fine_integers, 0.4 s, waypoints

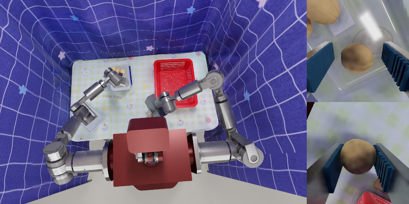R 263 -4 85, -8 26 -96, 87 49 6, 34. L 525 194 27, 20 -5 -98, -43 -90 -4, 58. Camera -12 -17 1224, 30 -1 -95, -7 -100 -1
26347,-450,8473,-14685,-25369,-2733,3378,52513,19384,2700,30396,-7012,3215,5764

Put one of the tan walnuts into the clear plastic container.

26714,-139,2180,-14794,-25400,-2838,2229,52511,19377,2703,30394,-7015,3216,5774
